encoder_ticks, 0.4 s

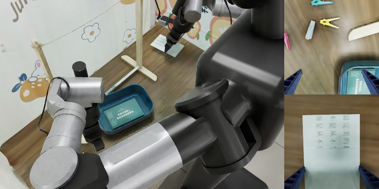R joints -29 -48 27 -96 -43 74 -64, 420 -287 48, 34 4 -94, 11 -99 0, 93. L joints -46 82 -51 -116 76 78 -28, 310 318 144, 3 9 -100, 94 -35 0, 103. Camera -40 459 929, 36 -41 -84, -76 -65 0
1722,1504,2352,961,1560,2892,1320,93,1522,2979,1464,725,2915,2932,1731,103

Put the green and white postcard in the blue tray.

1810,1443,2369,692,1557,2954,1337,70,1522,2979,1464,725,2915,2932,1731,103
